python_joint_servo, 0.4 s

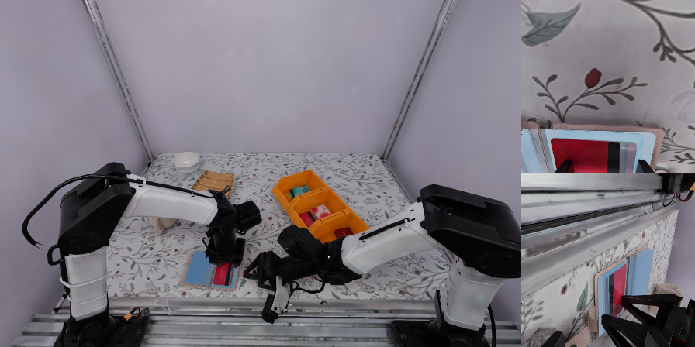R joints 69 106 45 23 -15 -100, 119 38 57, 4 81 -59, 3 59 81, 56. L joints -56 112 70 -50 0 -53, 184 121 18, 0 3 -100, -8 -100 -3, 43. Camera -169 8 666, 77 2 -64, 2 -100 -1
right.servo_j([1.206, 1.845, 0.785, 0.405, -0.262, -1.750])
right.gripper.move(0.056)
left.servo_j([-0.985, 1.951, 1.227, -0.874, -0.004, -0.921])
left.gripper.move(0.043)

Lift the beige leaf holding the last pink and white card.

right.servo_j([1.209, 1.843, 0.791, 0.389, -0.254, -1.756])
right.gripper.move(0.051)
left.servo_j([-0.935, 1.857, 1.117, -0.766, 0.088, -0.865])
left.gripper.move(0.039)
